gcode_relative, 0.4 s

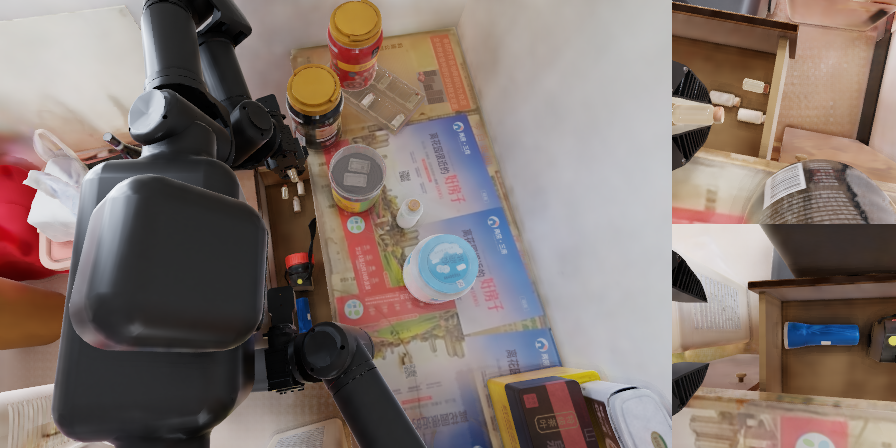R 130 -123 87, 1 -10 -99, 99 10 0, 49. L 123 345 25, 3 10 -99, 96 26 5, 17. Camera 208 -77 943, 2 29 -96, 100 -7 0

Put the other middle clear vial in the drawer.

T1 G91 G1 X0.0 Y0.0 Z0.0 A0.0 B0.0 C0.0 S49.8
T2 G91 G1 X-33.5 Y-16.6 Z-57.4 A1.3 B7.3 C-5.0 S1.8
